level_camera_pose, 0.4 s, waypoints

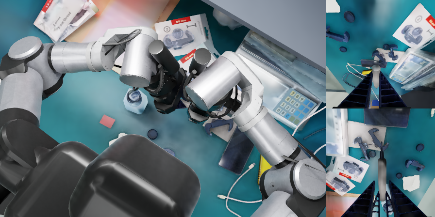R 93 1114 248, 0 100 0, -40 0 -92, 32. L 58 1116 262, 35 93 -14, 39 -1 92, 16. Camera 1286, 0 98 22, 100 0 0
R523778312500600500460500408032 L514779316535593486539499592016

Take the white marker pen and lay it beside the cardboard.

R533776307500600500476499403041 L497776321532593479555500583000
